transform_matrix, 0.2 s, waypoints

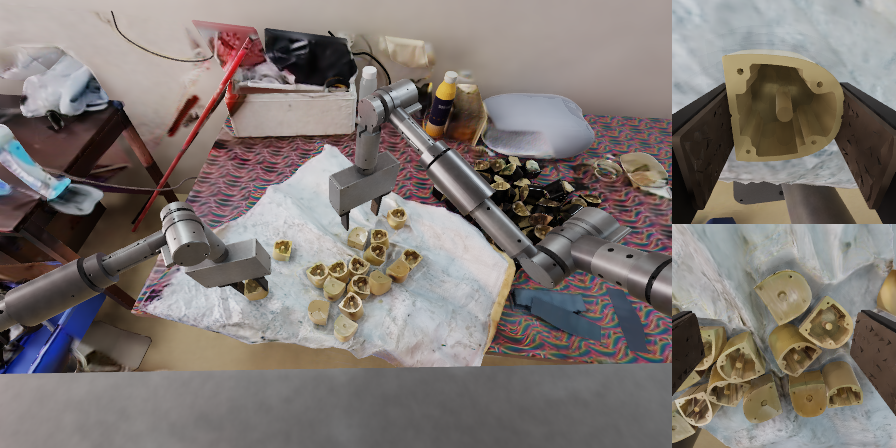R 561 -73 131, 0 0 -100, 50 -86 0, 78. L 416 184 50, 3 -22 -98, 11 -97 22, 45. Base. Camera 87 -3 758, 59 -1 -81, -2 -100 0
right matrix: 0.864 0.503 -0.002 0.561 0.503 -0.864 -0.003 -0.073 -0.003 0.001 -1.000 0.131; gripper: 0.078
left matrix: 0.994 0.108 0.029 0.416 0.112 -0.970 -0.216 0.184 0.005 0.218 -0.976 0.050; gripper: 0.045
base: 0.000 0.000 0.000

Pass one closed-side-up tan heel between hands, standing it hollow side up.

right matrix: 0.782 0.623 -0.004 0.562 0.623 -0.782 -0.004 -0.074 -0.006 0.000 -1.000 0.123; gripper: 0.077
left matrix: 0.994 0.109 0.028 0.415 0.112 -0.970 -0.216 0.184 0.004 0.217 -0.976 0.042; gripper: 0.000
